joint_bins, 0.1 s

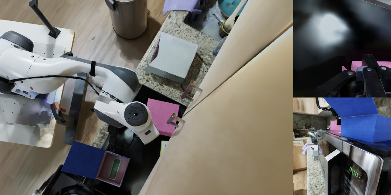R joints -25 12 10 -82 -1 95 -13, 605 -169 336, 1 1 -100, 3 100 1, 0. Camera 643 -263 1517, -2 17 -99, 99 14 0

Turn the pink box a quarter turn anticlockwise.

127 128 129 128 128 128 128 1
